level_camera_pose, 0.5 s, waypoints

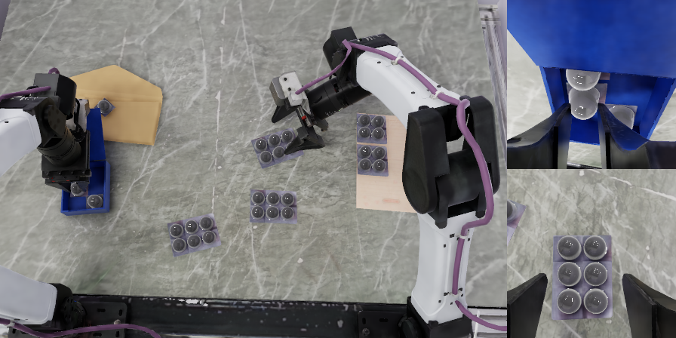R 66 773 342, -80 52 -28, -33 -1 94, 67. L -334 800 246, -14 99 5, 99 13 9, 22. Camera 833, 1 94 33, 100 -1 0
R516693335420552472467499594067 L417700312486599505599513509022

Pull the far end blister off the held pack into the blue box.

R515693335419550471466501594068 L417700311486599504599513509015
